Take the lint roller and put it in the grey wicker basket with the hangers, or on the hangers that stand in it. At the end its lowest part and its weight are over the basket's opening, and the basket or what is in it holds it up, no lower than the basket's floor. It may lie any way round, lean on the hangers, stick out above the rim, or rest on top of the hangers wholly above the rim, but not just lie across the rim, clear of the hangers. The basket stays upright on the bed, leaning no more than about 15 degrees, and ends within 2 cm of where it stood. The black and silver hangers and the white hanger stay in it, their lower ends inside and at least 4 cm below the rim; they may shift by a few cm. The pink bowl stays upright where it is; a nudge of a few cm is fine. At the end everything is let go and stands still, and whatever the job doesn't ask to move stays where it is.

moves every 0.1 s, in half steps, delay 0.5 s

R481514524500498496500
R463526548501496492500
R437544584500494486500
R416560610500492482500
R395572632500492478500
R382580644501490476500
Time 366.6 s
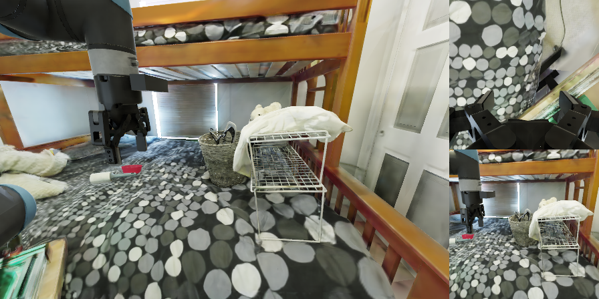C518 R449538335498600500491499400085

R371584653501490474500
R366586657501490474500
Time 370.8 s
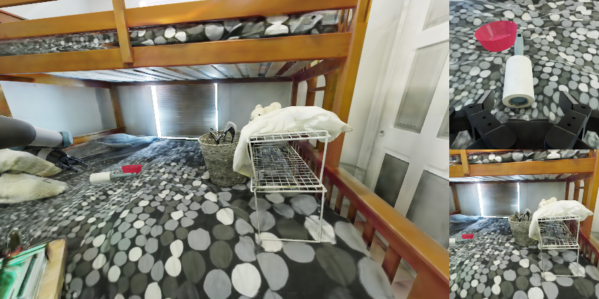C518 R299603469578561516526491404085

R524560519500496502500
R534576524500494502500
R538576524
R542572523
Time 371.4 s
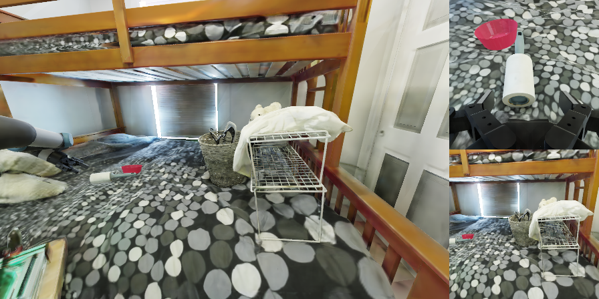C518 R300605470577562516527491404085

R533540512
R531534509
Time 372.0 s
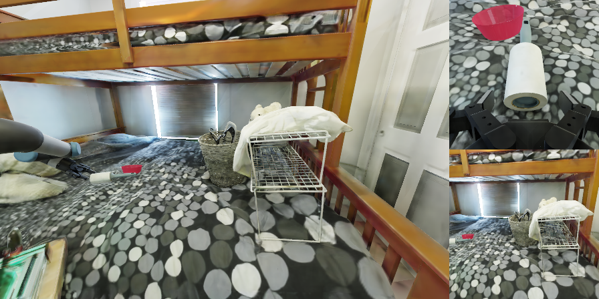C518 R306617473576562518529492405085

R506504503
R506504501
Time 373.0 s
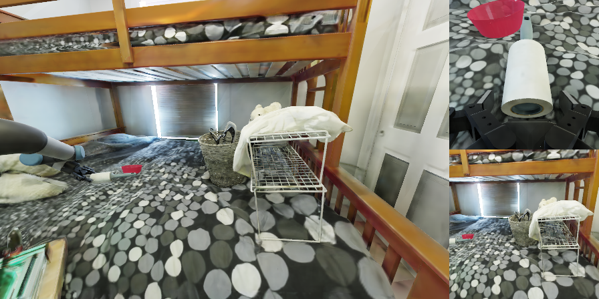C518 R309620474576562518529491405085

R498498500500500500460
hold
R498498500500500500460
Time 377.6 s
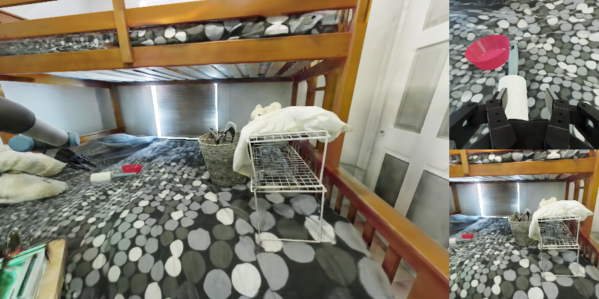C518 R309601469576562519526498403063

R496502500
hold
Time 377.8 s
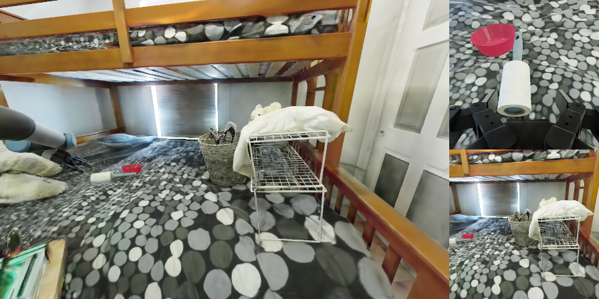C518 R303604469576562518529492405081

hold
hold
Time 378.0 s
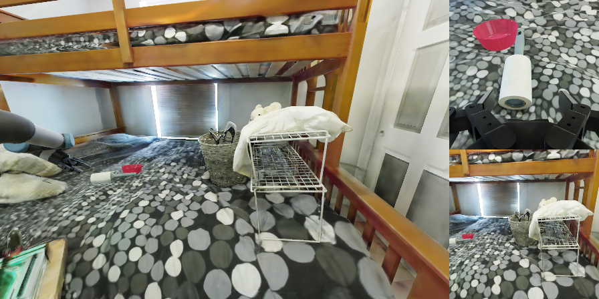C518 R302604468576562517530490405085

hold
R507520507
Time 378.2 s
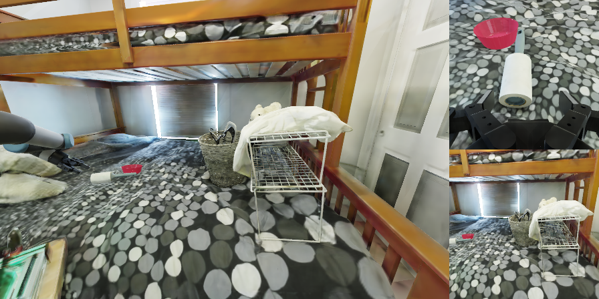C518 R301604468576563517530489405085

R510540515502500498500
R520562522
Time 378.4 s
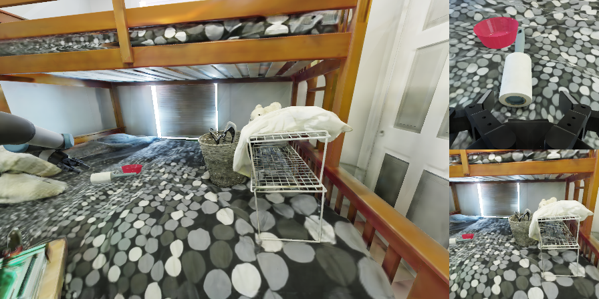C518 R301604468576563517530489405085

R527576529502500496500
R533574528
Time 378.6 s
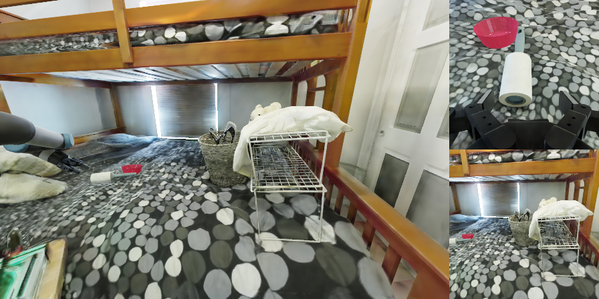C518 R301605468576563517530489405085

R535568526
R536556522
R532544518
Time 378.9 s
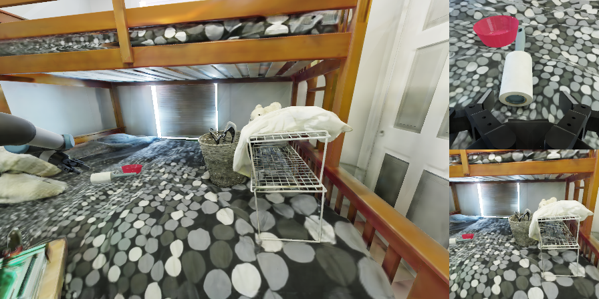C518 R302607469576562517530489405085

R533538514
R531534509
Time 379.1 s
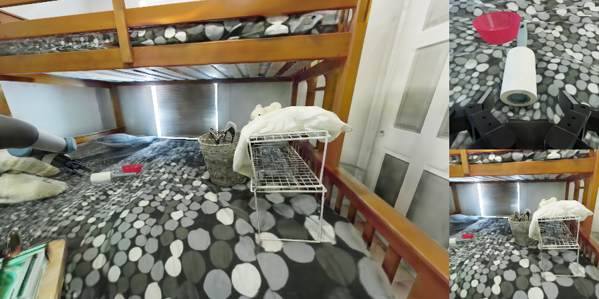C518 R303612471577562517530489405085

R525524507
R520518504
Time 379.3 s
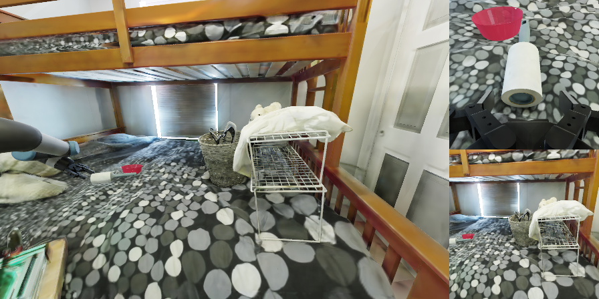C518 R305616472577561517530489405085

R514510501
R510508501
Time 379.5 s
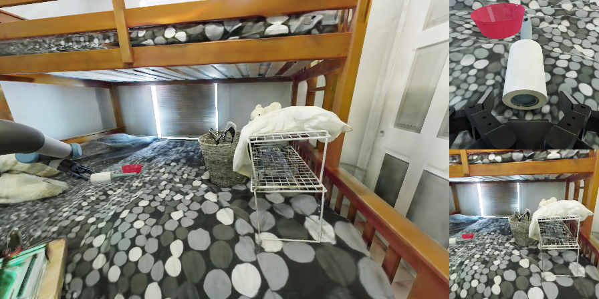C518 R306618473577561518530490405085

R508506501
R506504501
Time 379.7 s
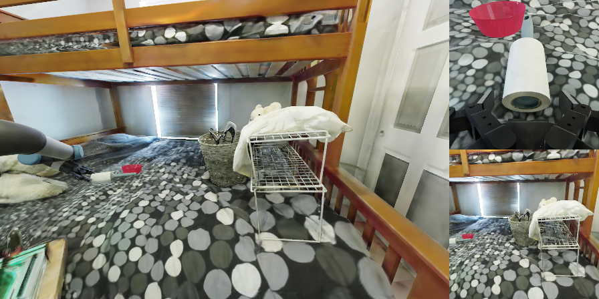C518 R308620474577561518530490405085

R506502501
R504502500
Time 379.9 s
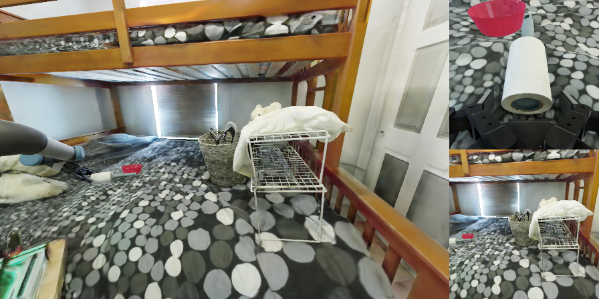C518 R309621474577561518530490405085

hold
hold
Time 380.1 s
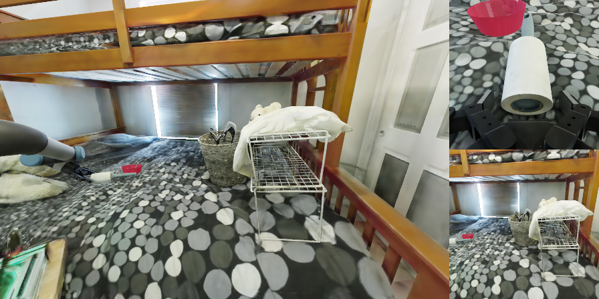C518 R309621474577561518530490405085

hold
hold
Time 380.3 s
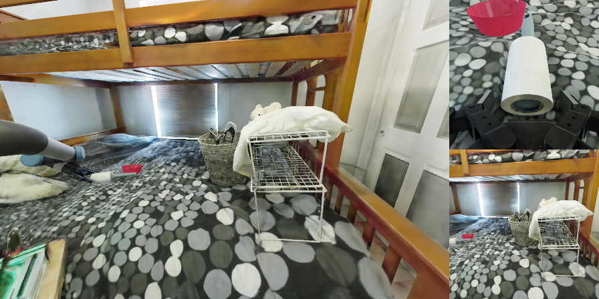C518 R309621474577561518530490405085

hold
R502496500502502500460
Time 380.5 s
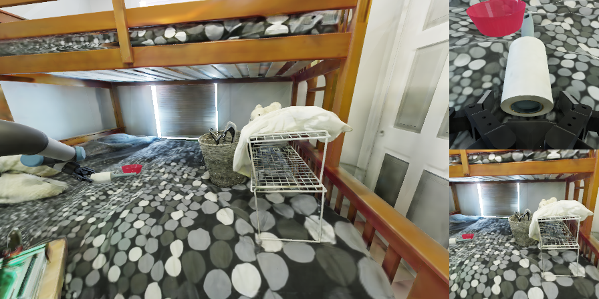C518 R309621474577561518530489405085

R506492501502504502460
R506492501502504502460
R506492501
R504492502502502502460
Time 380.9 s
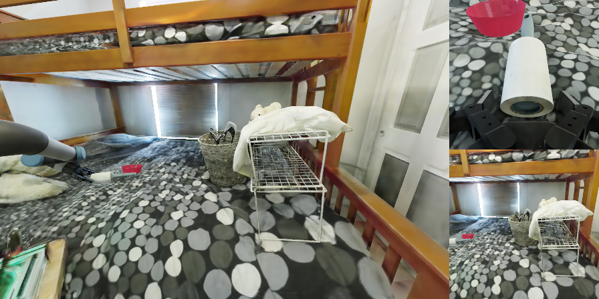C518 R310621474577561518530489405085

R500488500502502500460
R496484498502502500460
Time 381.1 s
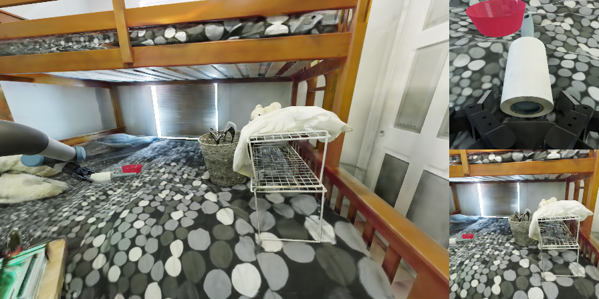C518 R310621474577561517530490405085

R496486498502502500460
R496486498
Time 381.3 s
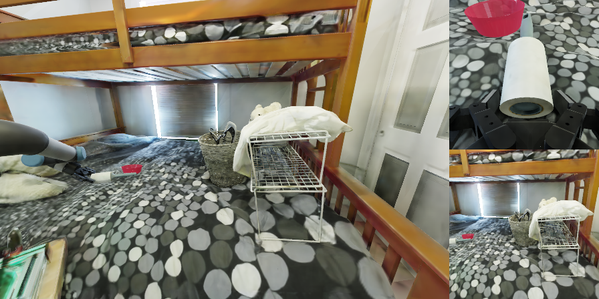C518 R310622474577561517529490405060

R496486498
R496486500
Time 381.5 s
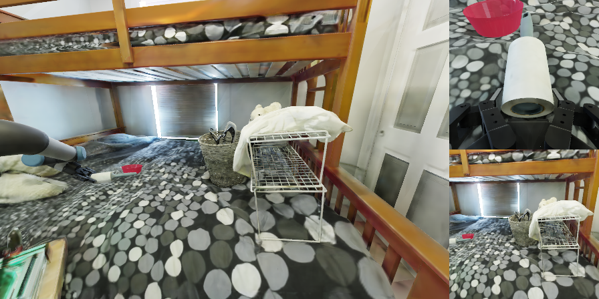C518 R310621474577561517529490405060

R496486500
R496488500
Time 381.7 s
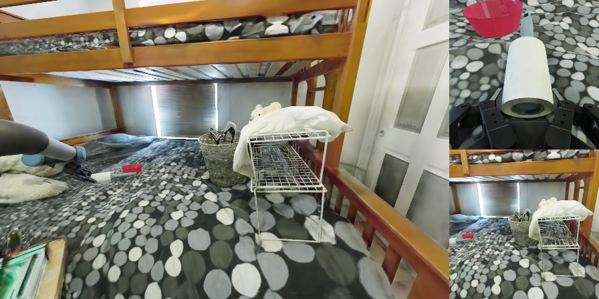C518 R310621474577561517528490405060

R496488500
R496488500
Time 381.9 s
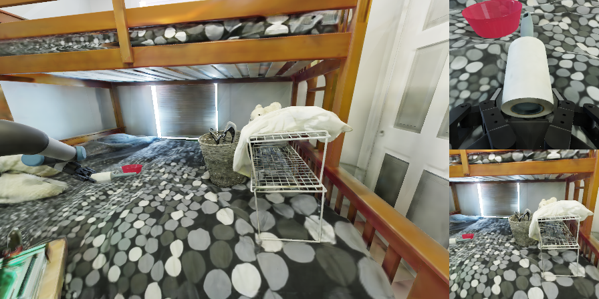C518 R310621474577561517528491404060

R496488500
R496488500
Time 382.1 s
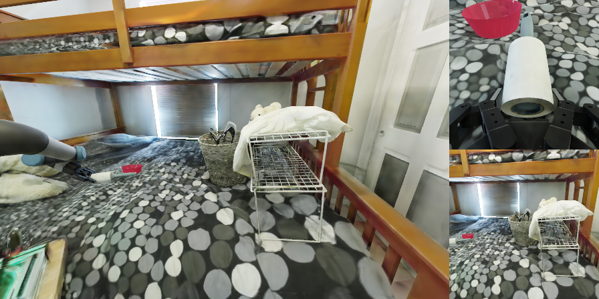C518 R310621474577561516528491404060

R496488500
R496488500
R499472494
R501458488
R513432477
R524408468
R551384455506502503490
R576368448512504503490
R605356441527512507490
R627350437541520510490
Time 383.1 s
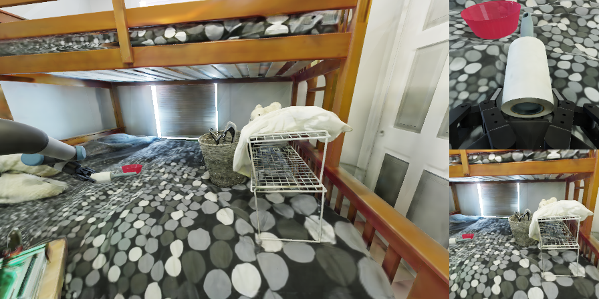C518 R311620473578561516528490404060

R645348439561530517490
R655346442574538520490
